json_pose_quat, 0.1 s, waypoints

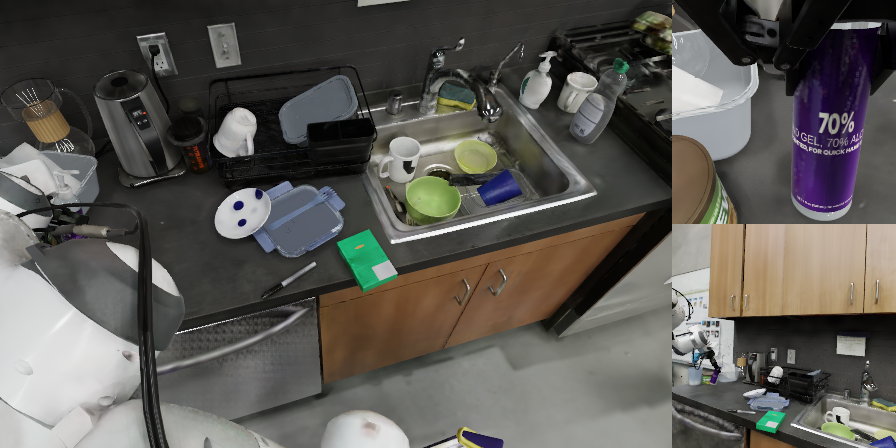R 685 327 248, 47 -20 -86, -57 -81 -12, 47. Camera 0 19 927, 57 -21 -79, -34 -94 1
{"arm": {"position": [0.685, 0.327, 0.248], "rotation": [0.020, 0.916, -0.304, 0.262], "gripper": 0.047}}

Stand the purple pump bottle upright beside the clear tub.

{"arm": {"position": [0.703, 0.335, 0.245], "rotation": [0.074, 0.905, -0.206, 0.365], "gripper": 0.007}}
